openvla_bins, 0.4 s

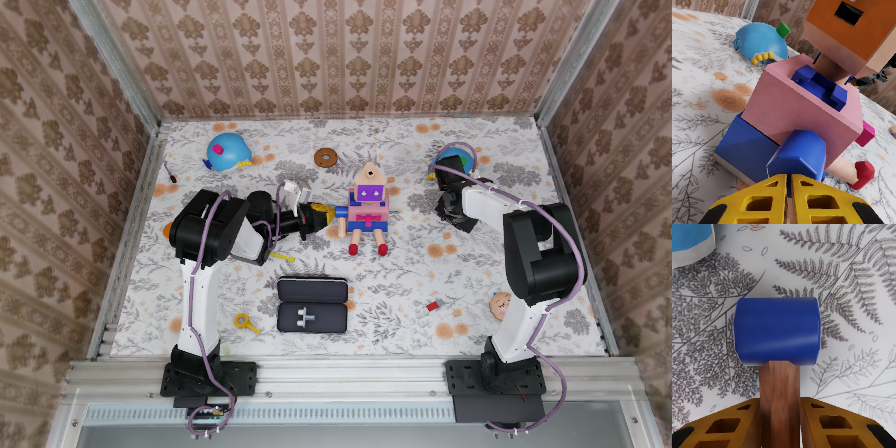R 308 -19 1057, 29 14 95, 77 55 -31, 17. L -14 -27 1044, 95 -21 21, 29 47 -83, 0. Camera 958, -3 -49 -87

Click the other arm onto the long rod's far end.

94 149 126 142 114 76 0 128 128 128 128 128 128 0
